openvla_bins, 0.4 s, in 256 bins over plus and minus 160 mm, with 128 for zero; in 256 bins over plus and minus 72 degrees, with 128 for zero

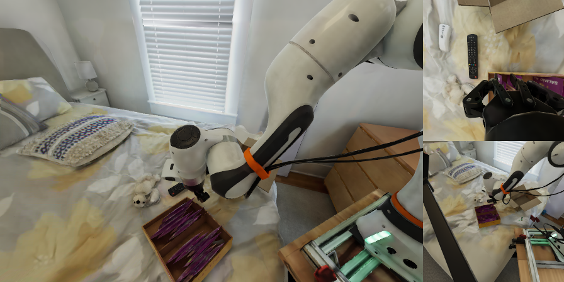R -59 207 610, 0 63 77, 65 59 -48, 41. Camera 624, 4 -83 -56

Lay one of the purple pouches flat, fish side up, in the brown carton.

128 128 129 128 128 128 118
